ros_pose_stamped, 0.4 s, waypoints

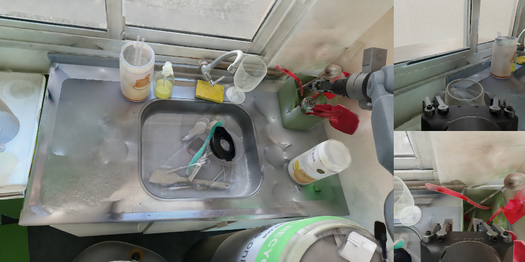R 746 -340 209, 51 14 -85, 29 -96 2, 37. L 353 542 165, 87 -34 -34, -37 -93 -1, 69. Camera 128 53 834, 46 -10 -88, 26 -94 24
right_pose: {position: {x: 0.7457, y: -0.3395, z: 0.2094}, orientation: {x: -0.951, y: -0.142, z: -0.274, w: 0.032}}
right_gripper: {position: 0.0368}
left_pose: {position: {x: 0.3533, y: 0.5416, z: 0.1648}, orientation: {x: 0.804, y: -0.157, z: 0.564, w: 0.104}}
left_gripper: {position: 0.0692}

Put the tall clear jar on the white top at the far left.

right_pose: {position: {x: 0.7469, y: -0.3380, z: 0.2005}, orientation: {x: -0.951, y: -0.142, z: -0.272, w: 0.036}}
right_gripper: {position: 0.0361}
left_pose: {position: {x: 0.3537, y: 0.5412, z: 0.1562}, orientation: {x: 0.806, y: -0.154, z: 0.562, w: 0.106}}
left_gripper: {position: 0.0275}
